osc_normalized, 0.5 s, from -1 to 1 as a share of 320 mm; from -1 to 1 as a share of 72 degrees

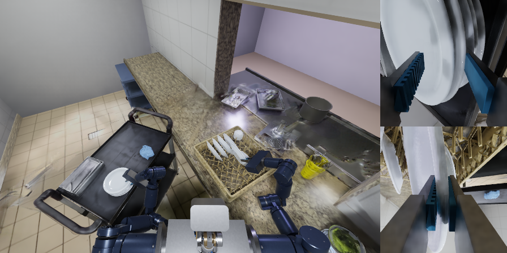R 492 -278 266, 54 49 -68, -70 71 -4, 8. L 404 507 120, 17 65 -74, -25 -70 -67, 37. Camera -94 40 1181, 70 3 -71, 1 -100 -3

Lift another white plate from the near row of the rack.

[0.000, 0.000, 0.000, 0.000, 0.000, 0.000, 1.00, -0.006, -0.027, -0.006, 0.000, 0.000, 0.000, 0.22]
